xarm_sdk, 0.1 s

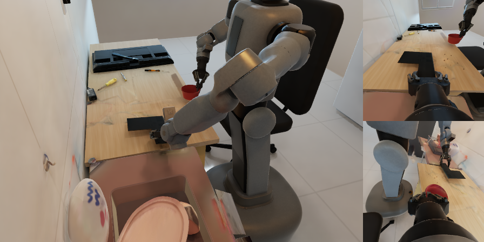R 147 -277 67, 32 65 -69, 95 -16 28, 7. L 409 -4 37, 4 -78 -62, -100 -2 -5, 75. Camera 562 909 754, -21 -79 -57, -97 26 0
right.set_servo_cartesian([147.2, -276.8, 67.2, 157.8, -41.7, 95.5])
right.set_gripper_position(54)
left.set_servo_cartesian([408.9, -4.1, 37.0, -175.8, -51.5, -92.2])
left.set_gripper_position(619)

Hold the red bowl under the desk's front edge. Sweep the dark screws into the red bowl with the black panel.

right.set_servo_cartesian([136.2, -274.4, 65.4, 157.7, -41.7, 97.6])
right.set_gripper_position(0)
left.set_servo_cartesian([408.1, -19.9, 36.7, -174.9, -51.6, -97.9])
left.set_gripper_position(282)
